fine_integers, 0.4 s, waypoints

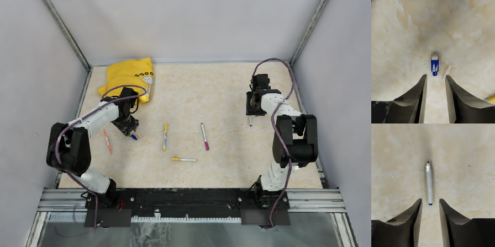R 371 -309 64, 47 -8 -88, -9 -99 4, 25. L 291 250 55, 22 25 -94, 76 -65 1, 24. Camera -186 -51 941, 50 5 -86, 1 -100 -5
37069,-30931,6413,29815,-1249,7463,2508,29073,24981,5499,-26925,-12400,-4743,2433

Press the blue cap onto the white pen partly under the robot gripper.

37913,-30823,5658,30091,-918,7968,2622,29082,25001,5513,-26873,-12404,-4677,2496
